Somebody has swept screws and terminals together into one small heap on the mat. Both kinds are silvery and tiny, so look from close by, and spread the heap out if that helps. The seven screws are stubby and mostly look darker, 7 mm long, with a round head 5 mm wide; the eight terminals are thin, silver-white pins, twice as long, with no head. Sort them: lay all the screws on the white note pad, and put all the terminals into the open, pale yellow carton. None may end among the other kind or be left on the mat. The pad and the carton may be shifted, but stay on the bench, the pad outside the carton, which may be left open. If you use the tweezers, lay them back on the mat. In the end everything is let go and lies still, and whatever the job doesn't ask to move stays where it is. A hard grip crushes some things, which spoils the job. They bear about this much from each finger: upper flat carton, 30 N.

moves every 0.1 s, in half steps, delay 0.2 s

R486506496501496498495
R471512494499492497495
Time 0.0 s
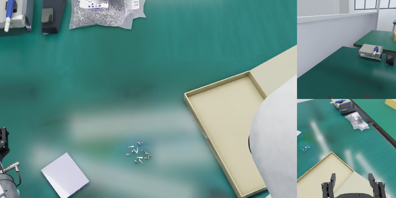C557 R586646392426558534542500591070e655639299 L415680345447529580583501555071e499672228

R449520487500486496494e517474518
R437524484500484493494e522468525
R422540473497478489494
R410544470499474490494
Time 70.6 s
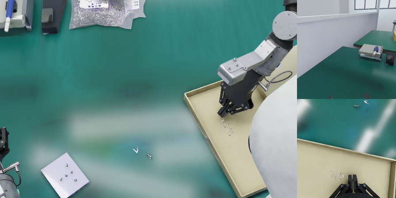C557 R546713377455582466441501581001e636614367 L415680345447529580583501555071e499672228

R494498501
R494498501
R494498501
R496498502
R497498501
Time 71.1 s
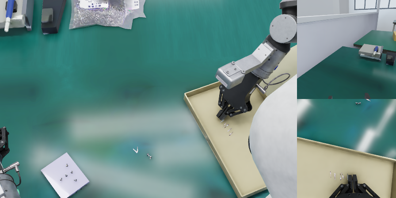C557 R545713376455582466441501581001e635615368 L415680345447529580583501555071e499672228

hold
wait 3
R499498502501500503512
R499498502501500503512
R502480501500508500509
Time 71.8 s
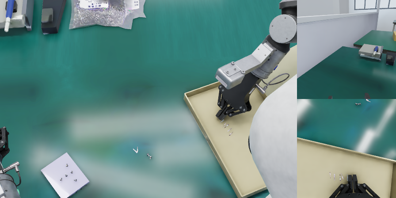C557 R545713376454582466440500580004e636614367 L415680345447529580583501555071e499672228

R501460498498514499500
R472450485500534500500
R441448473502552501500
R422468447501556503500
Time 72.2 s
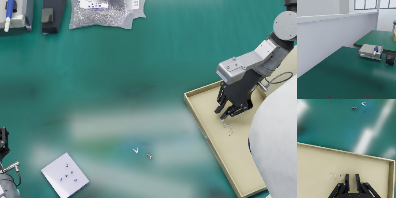C557 R542707377450582473453500588013e638612366 L415680345447529580583501555071e499672228

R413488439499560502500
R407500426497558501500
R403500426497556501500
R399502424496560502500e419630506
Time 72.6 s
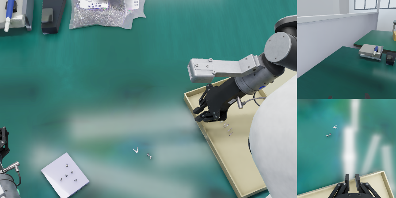C557 R526703369443582500498498600013e635616366 L415680345447529580583501555071e499672228

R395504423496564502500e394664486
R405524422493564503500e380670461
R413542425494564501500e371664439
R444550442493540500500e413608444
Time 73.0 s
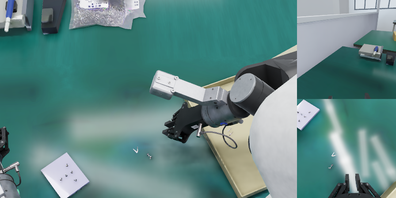C557 R508704360447581525538497592013e621636366 L415680345447529580583501555071e499672228

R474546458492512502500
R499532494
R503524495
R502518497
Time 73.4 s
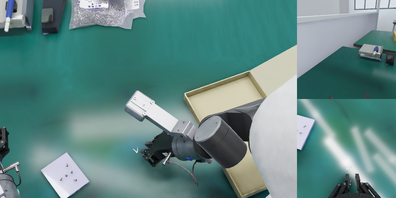C557 R501712353451581532555500584013e609652359 L415680345447529580583501555071e499672228

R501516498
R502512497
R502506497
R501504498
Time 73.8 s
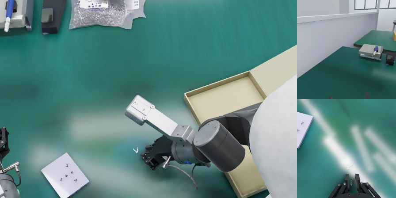C557 R501714353451581532555500584013e608653358 L415680345447529580583501555071e499672228

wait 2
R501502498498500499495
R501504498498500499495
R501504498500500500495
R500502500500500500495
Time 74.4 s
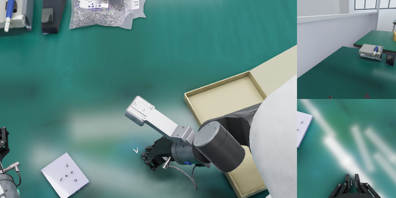C557 R501714353452582532555500584007e608653358 L415680345447529580583501555071e499672228

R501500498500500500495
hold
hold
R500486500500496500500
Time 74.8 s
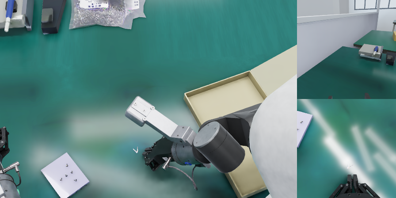C557 R501715353452582532555500584003e608653359 L415680345447529580583501555071e499672228

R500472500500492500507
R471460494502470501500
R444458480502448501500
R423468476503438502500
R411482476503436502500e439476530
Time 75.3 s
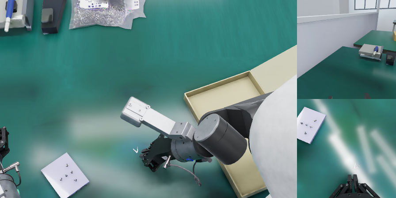C557 R496709348446582519534501594004e606650362 L415680345447529580583501555071e499672228

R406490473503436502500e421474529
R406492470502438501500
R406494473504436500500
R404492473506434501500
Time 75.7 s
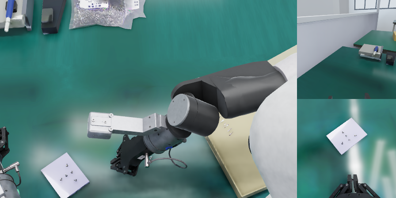C557 R479708339443582491487502599004e592643368 L415680345447529580583501555071e499672228

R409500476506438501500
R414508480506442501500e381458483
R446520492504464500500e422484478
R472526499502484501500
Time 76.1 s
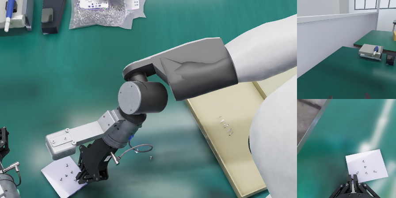C557 R462709332453582467443501582004e572634371 L415680345447529580583501555071e499672228

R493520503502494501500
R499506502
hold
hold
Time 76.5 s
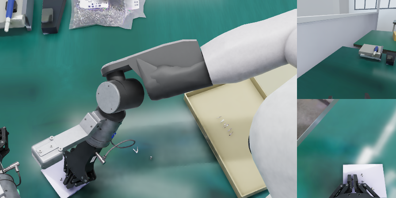C557 R458712331455582464438500578004e564632368 L415680345447529580583501555071e499672228

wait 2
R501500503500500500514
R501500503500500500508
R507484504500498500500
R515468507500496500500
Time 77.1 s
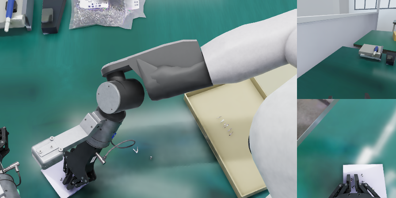C557 R458712331455582464437500578013e565632369 L415680345447529580583501555071e499672228

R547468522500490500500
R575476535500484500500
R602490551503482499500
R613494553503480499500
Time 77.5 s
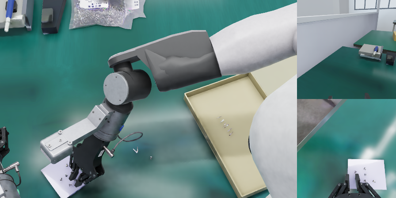C557 R468708334458582460432500573012e572628373 L415680345447529580583501555071e499672228

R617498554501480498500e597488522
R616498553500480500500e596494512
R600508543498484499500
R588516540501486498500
